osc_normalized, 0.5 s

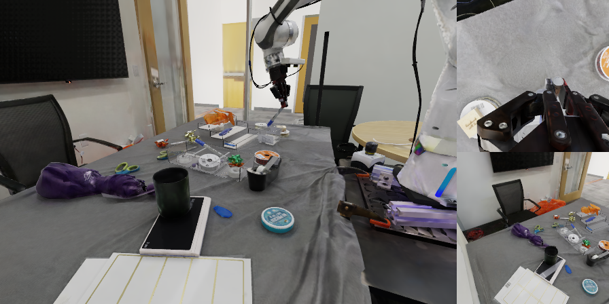R 433 -355 200, -33 15 -93, 40 92 1, 13. Camera 298 636 354, 36 -86 -37, -92 -38 -1

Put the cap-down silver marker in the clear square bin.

[0.000, -0.001, -0.159, -0.012, 0.000, -0.003, 0.99]
